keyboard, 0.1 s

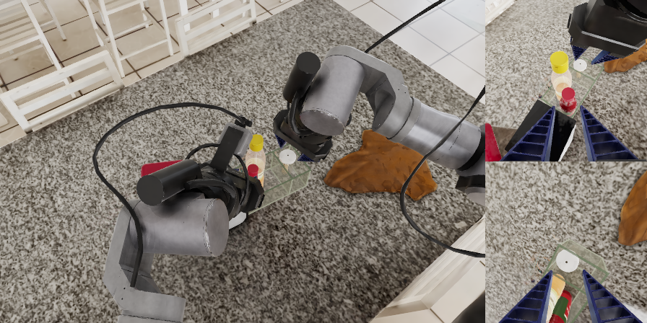R 107 671 463, -7 94 33, 81 25 -53, 43. L 5 602 361, 34 64 69, 90 0 -44, 36. Camera 770, 0 84 55, 100 0 0

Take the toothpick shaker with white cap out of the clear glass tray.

R> a1 f5 x1 L> x1
